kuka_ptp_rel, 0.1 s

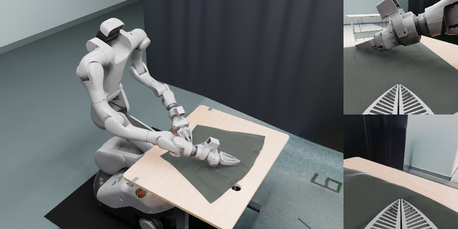R joints -51 -6 -16 -72 3 -19 23, 598 0 19, 77 53 -36, 57 -82 1, 0. L joints 100 21 15 -128 -5 23 -11, 317 5 18, 76 -53 -36, -57 -82 0, 0. Base. Camera 999 -1314 1227, -43 71 -56, 86 52 0

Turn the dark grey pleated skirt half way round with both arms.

R: PTP_REL {A1 -0.02, A2 0.15, A3 -0.08, A4 -0.49, A5 -0.05, A6 -0.72, A7 -0.10}
L: PTP_REL {A1 0.10, A2 -0.02, A3 0.04, A4 -0.35, A5 0.04, A6 0.18, A7 0.03}
